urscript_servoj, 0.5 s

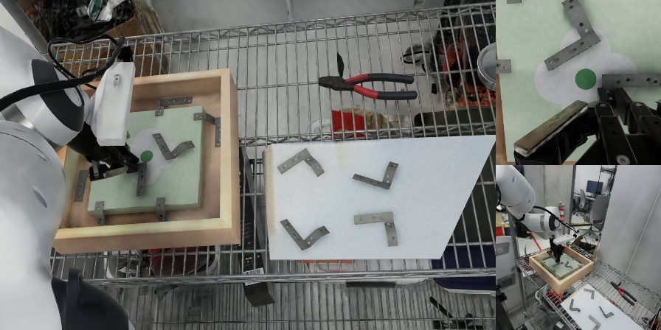R joints 0 58 23 -75 -38 123 -57, 704 159 69, 2 -23 -97, -100 -6 0, 15. Camera 295 -207 866, 44 17 -88, 6 -98 -16
servoj([0.0018, 1.0184, 0.3941, -1.3111, -0.6714, 2.1427, -0.9922])
rq_move(212)

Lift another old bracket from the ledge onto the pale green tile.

servoj([-0.0032, 0.9936, 0.4010, -1.3250, -0.6647, 2.1306, -0.9935])
rq_move(140)
